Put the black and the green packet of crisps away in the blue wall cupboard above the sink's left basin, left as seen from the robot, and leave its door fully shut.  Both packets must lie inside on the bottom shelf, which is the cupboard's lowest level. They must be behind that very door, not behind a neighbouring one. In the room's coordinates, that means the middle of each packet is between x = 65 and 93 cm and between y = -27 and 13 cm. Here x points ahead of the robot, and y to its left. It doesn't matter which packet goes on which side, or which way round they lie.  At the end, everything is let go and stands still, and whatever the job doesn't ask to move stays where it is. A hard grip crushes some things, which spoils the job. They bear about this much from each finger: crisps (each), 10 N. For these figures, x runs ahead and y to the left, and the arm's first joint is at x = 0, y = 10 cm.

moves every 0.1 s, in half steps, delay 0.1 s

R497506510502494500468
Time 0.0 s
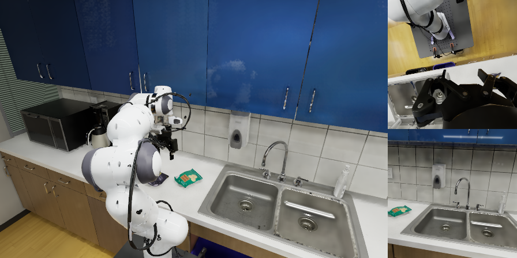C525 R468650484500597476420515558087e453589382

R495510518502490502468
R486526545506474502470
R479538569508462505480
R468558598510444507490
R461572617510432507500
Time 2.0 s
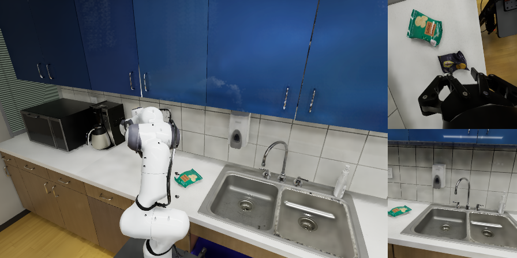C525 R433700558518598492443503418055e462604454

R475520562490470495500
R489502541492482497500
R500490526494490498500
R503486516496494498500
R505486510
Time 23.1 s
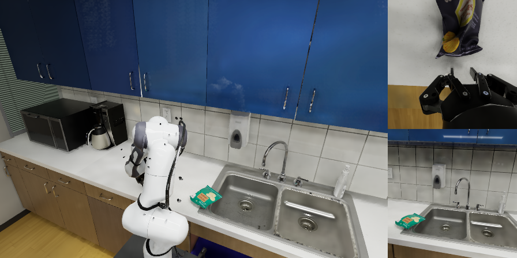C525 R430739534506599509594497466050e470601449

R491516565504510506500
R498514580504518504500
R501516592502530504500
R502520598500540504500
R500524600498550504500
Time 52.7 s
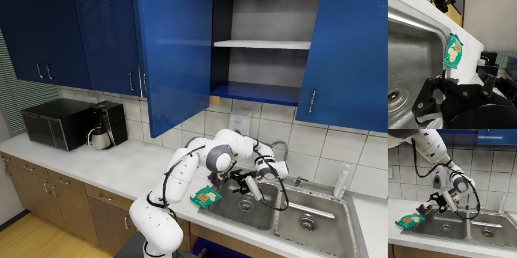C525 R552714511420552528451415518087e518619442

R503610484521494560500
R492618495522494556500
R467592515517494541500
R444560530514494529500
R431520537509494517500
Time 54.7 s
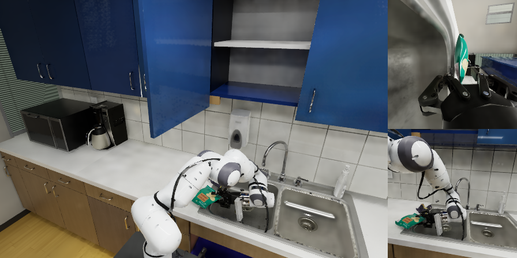C525 R530736515407519530482402506051e527637448

R496494502502500502493
R504496498
R508498495
R508498495
R504498496
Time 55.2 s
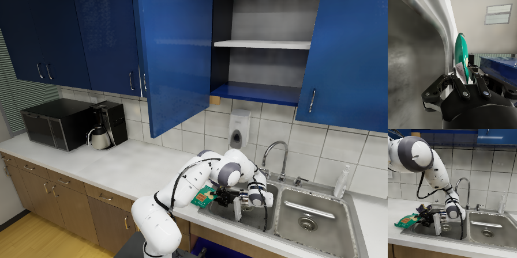C525 R529735515406518530483402506038e527637447

hold
hold
R496500502
hold
hold
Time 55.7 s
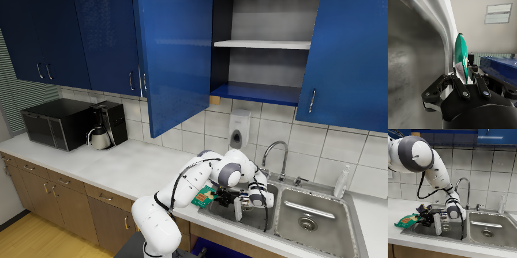C525 R530735515406518531483402505038e528637447

hold
hold
R500502498498500500494
R500502498498500500494
R500502498498500500495
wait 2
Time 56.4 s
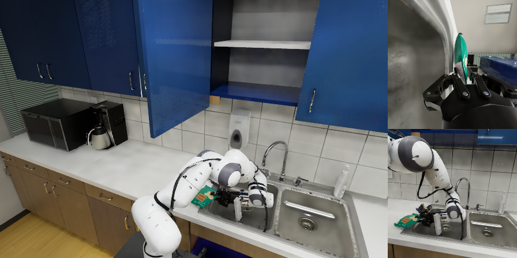C525 R530735515406518531483402505032e528637447

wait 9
R498492500
R498486500
R498468502
R496452502
R494428502
R492412501
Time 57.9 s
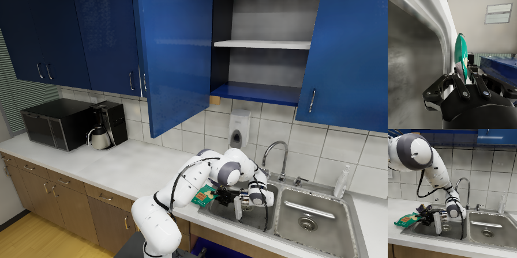C525 R530732515406518530483402506032e527634447

R492410499
R492416499
R492436497
R490454497
R492474497
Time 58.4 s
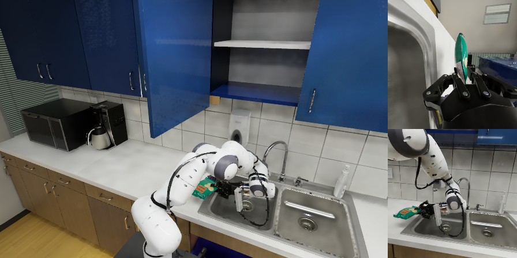C525 R529719516407519530482402506032e523626444

R492486497
R494492500
R496494500
R498494502
R500492502
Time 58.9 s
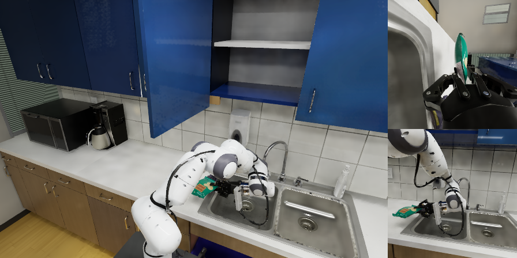C525 R528717515407519530482402506032e522624443

R500492502
R500492502
R502494502
R502496502
hold
hold
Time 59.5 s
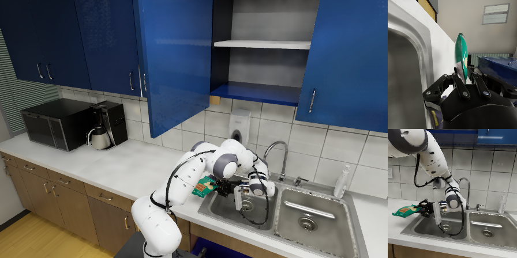C525 R528716515406518530483402506032e522624443

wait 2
R504488500500502502500
R508476499500504504500
R518442495500510506500
R529412492499514508500
R537372483499522508500
R542342475497528510500
R539324465497532508500
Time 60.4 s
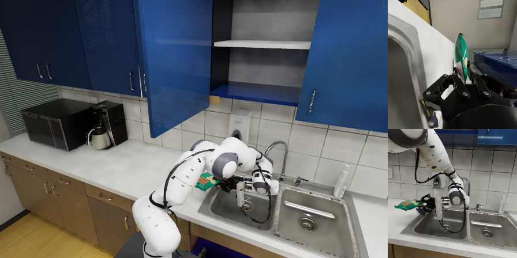C525 R533703515408513537489401507032e521619438

R533316458497534508500
R526316454500534506500
R520318453500534506500
R514322451502534504500
R512324451502534504500
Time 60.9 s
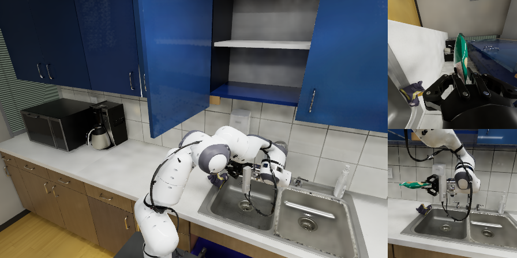C525 R542668508417508555496400508032e510602424

R512326449502536502500
R512326449502536500500
R512326447502538500500
R512326449502538498500
R516328451500540496500
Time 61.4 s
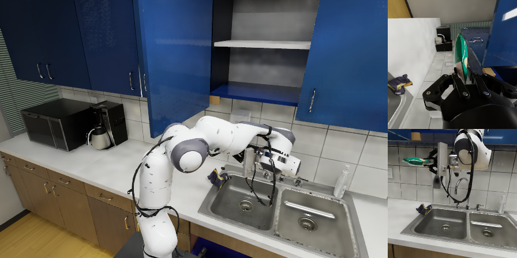C525 R546634499430505571499400506032e491590411

R520332455498542496500
R527332462498544494500
R531332466498546494500
R538332473497546492500
R546332477495548492500
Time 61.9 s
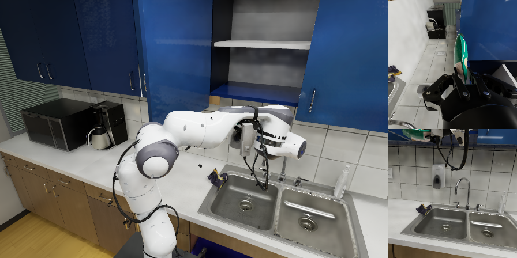C525 R548599490448506585497400506032e471586400

R561332493491550491500
R572332506489550491500
R589350537483550493500
R605366564478550494500
R612410585476544496500
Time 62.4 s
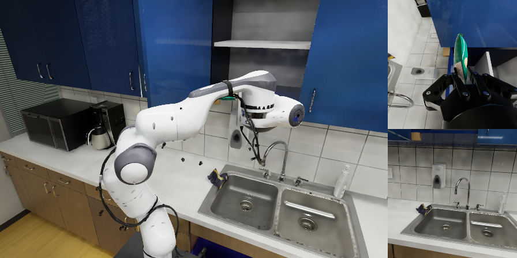C525 R555567488476512596496401512032e459586395

R615442595476538498500
R606474582480528498500
R595490566486520499500
R575498542490512497500
R558498523492510497500
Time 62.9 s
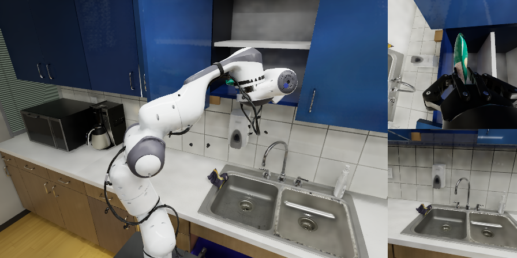C525 R566558501493522597500402522032e464586400

R545498514494508496500
R537496509496508496500
R533496509496506496500
R533498509496506496500
R527500508496504496500
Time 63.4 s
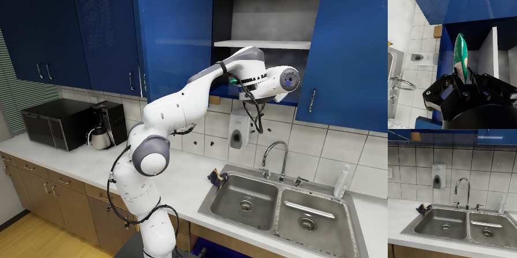C525 R570557502495523597500403523032e467586401

R521502508
R512502505
R506500502
hold
R496498498
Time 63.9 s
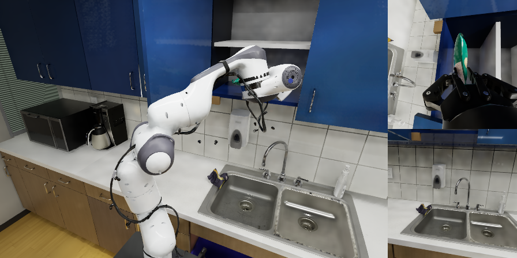C525 R573557503497525597499403525032e470586403

R494500498
R494502498
R494502498
R494502498
R496502506
R495504516
R495506540
R495508564498502502500
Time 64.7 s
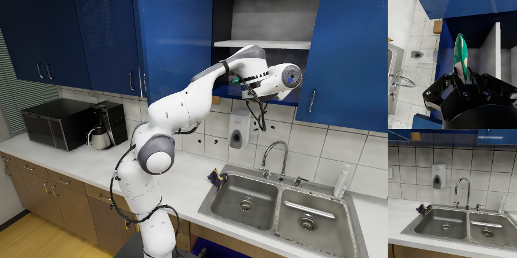C525 R573557504496525597499403525032e470586403

R497512592496502502500
R499516614494500502500
R502516627492500499500
R506516631492498499500
R508518627490498501500
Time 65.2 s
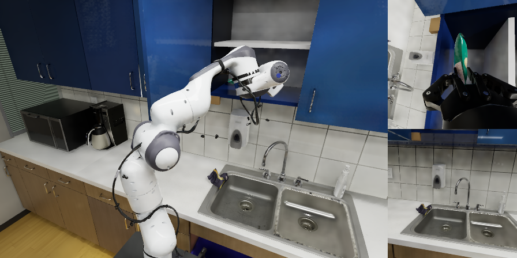C525 R571560521497529596499404529032e473586407

R511518621490498501500
R511520613488500501500
R512522605486500499500
R511524595484500499500
R509524585484498499500
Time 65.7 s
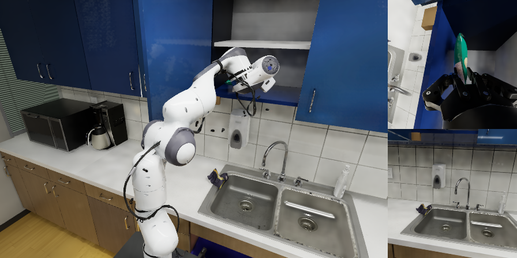C525 R570566541497538593499407538032e482588415

R509522569486498501500
R510520557486498501500
R507516543490498501500
R502512532492498501500
R498510522494496502500
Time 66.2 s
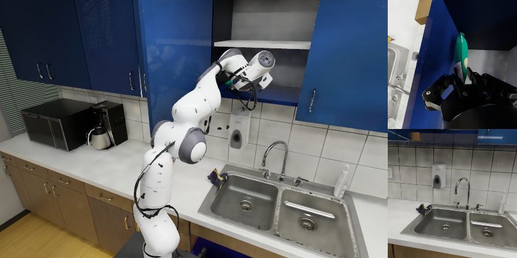C525 R572570551499546589499411546032e489591422

R495508514
R493506510496496502539
R491508509496494502539
R491508509496494502536
R493508508498496502527
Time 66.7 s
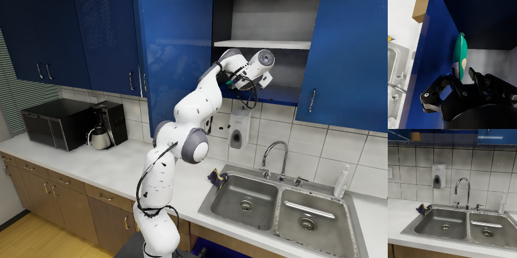C525 R572570552499547588499412547048e491592423

R498506506498498500517
R500504502500498500508
hold
R500500496
R500498496
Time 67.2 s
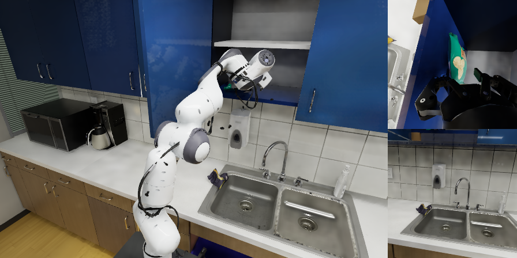C525 R571571553497548588499412548070e492593424

hold
hold
hold
hold
hold
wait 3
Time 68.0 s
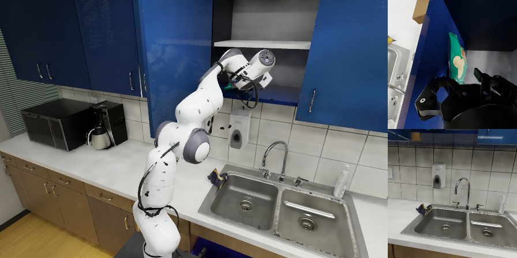C525 R571570553497547588499412547070e492593424

hold
hold
hold
hold
R499496486
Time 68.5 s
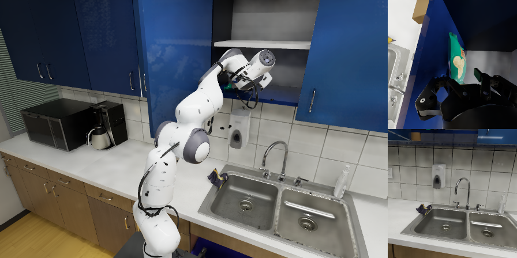C525 R571570553497547588499412547070e492593424

R500490476
R500474444
R501460416
R504444376
R504434348
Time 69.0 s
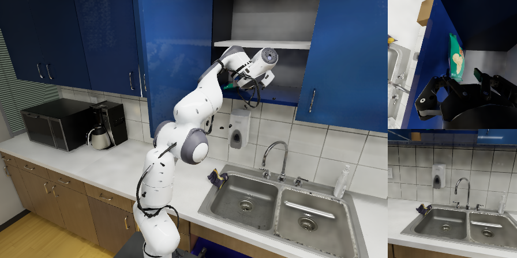C525 R572566546496547588498412547070e491592421

R501460330498498502505
R500490323498494502505
R495564361500484506510
R491624403501476508505
R489676455501472510507
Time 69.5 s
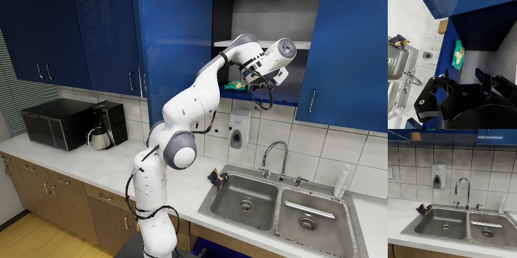C525 R572560516492547588496412547079e484588411

R487702491501470512500
R483708513501470512500
R480704523501470510500
R480698527501470510500
R483694533501472508500
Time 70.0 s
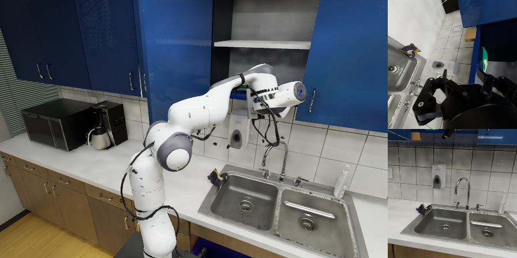C525 R571595513471545585493411545084e482588409

R487692541499472508500
R490692545500472506500
R494690550502472504500
R498688554502472504500
R501688558504472500500
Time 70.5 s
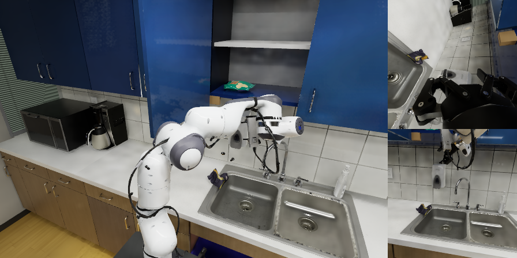C525 R568631519455543578488410542084e491591414

R505686563504472498500
R509686567504474494500
R515686571503476492500
R522686576499478486500
R526690578496480480500
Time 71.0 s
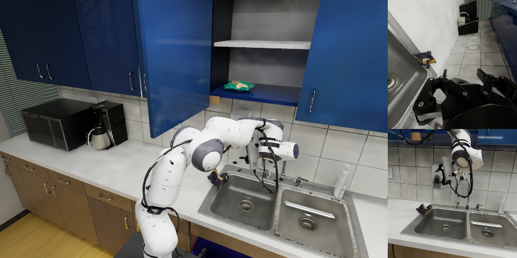C525 R566665528443540572481409536084e506599424

R524692574490480475500
R522692572486480473500
R519672564482482473500
R518654556482482475500
R519614544486486479500
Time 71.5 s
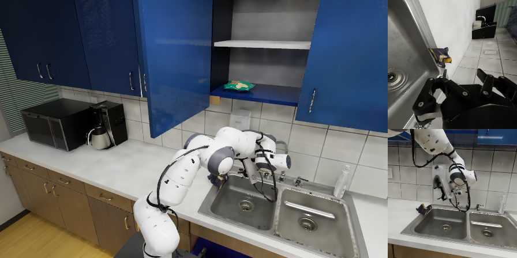C525 R567698538440550562467414538084e517612435

R521584534487490483500
R522550524491496487500
R523530516495498490500
R521518512495500492500
R519516510495500492500
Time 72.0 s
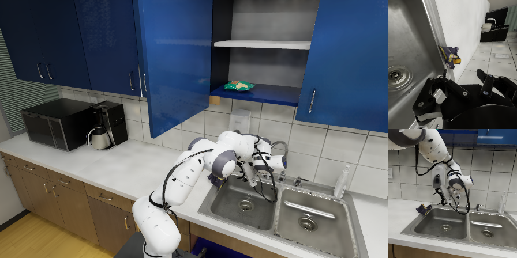C525 R567709542439556557460417539084e520619441

R517516509495500492500
R515518509494500494500
R511516509496502496500
R505512510
R501508508
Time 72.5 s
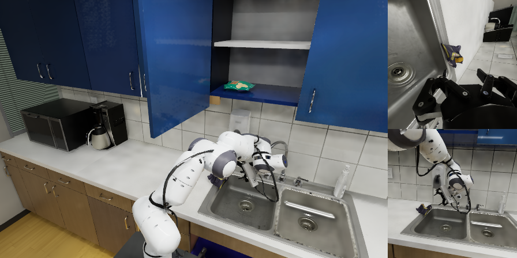C525 R569710542441559556457419540084e520620441

R500502504
hold
R500494498
R500496498
R500496498
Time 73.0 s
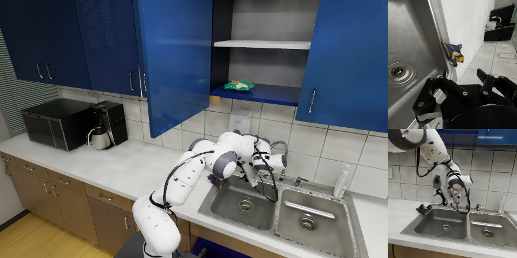C525 R569711544442559556457419541084e521621441

R498498496
R498498496
R498504494504500504500
R497510492508500507500
R495530486517500517500
R492548479528500528500
R486574475541498539500
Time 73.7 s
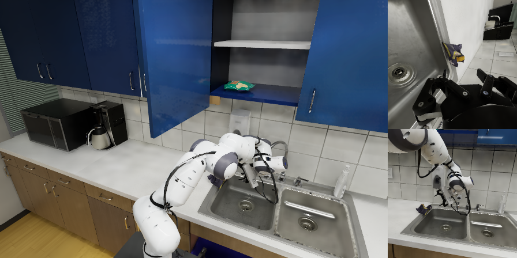C525 R570713543441557557461418541084e523623441

R486594471551498546500
R481606488549498542500
R477608510545500538500
R461576543534498525500
R447544566525498514500
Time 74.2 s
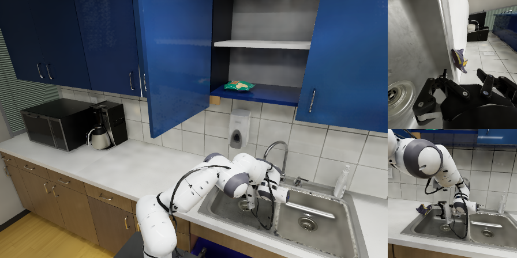C525 R566732538431528567483404522084e534639438

R440510576518496505500
R442490574512498501500
R449486566508498497500
R453492559506502496500
R462494545504502496500
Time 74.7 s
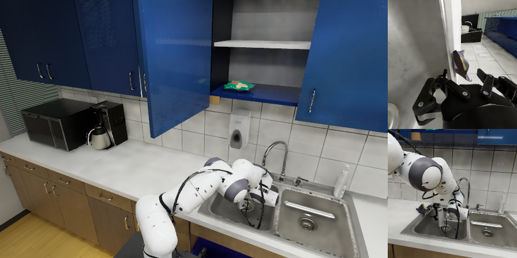C525 R555736550428518567489402515084e535647442

R467496536504502496500
R476498524
R481498515
R489498509504504498500
R492498503504504498500
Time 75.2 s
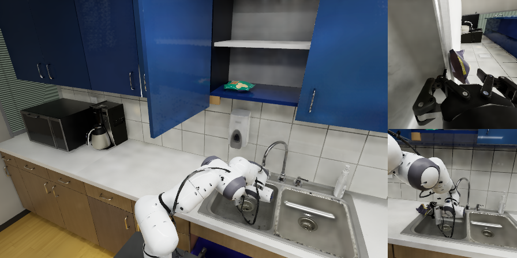C525 R550735556428518567488402514084e533647445

R494500502502504498468
R494500502502504498467
R494500502502504498469
R492500501502504498480
R490500499502502496490
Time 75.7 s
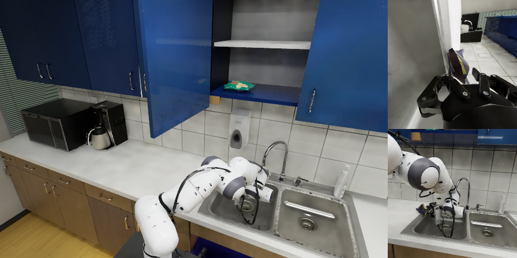C525 R550735556429517568489402514057e533647445

R492500497
R496498496
R500498496
R502498496
hold
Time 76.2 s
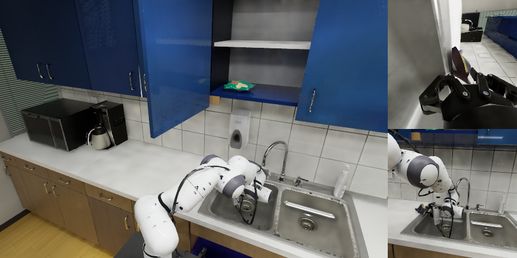C525 R549735556429518568488402513051e533645445

hold
hold
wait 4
R502502500502500502494
R502502500502500502494
R500502500502500502495
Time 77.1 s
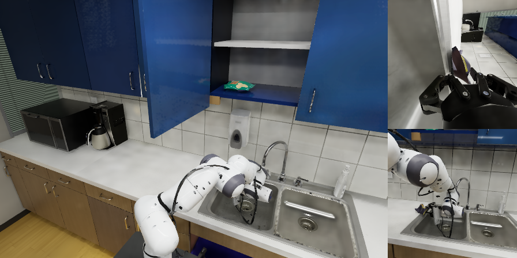C525 R549735556429518568487402513048e532645445

hold
hold
hold
hold
hold
